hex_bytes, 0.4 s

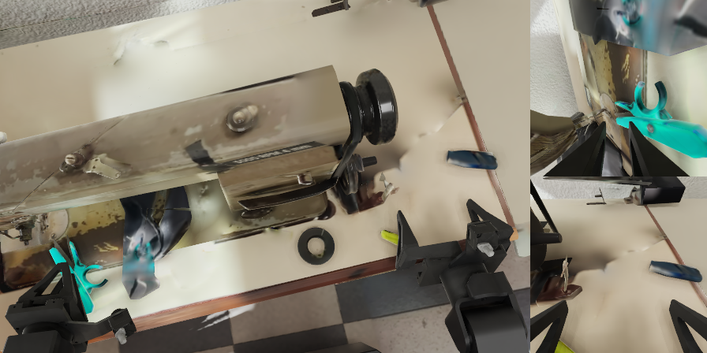R 244 638 113, -14 39 91, 99 -2 16, 99. L -276 638 27, -11 57 82, 5 82 -57, 22. Camera 677, 0 97 25, 100 0 0

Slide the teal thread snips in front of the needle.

80080080080080080002480482B82B800800800C3A
